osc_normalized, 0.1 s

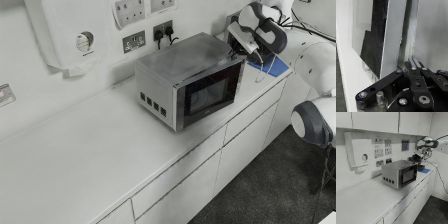R 793 -225 271, 45 11 -88, 86 20 47, 0. Camera 42 561 862, 64 -39 -66, -52 -85 0

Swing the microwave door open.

[-0.006, 0.001, -0.036, 0.000, 0.000, 0.000, 1.00]
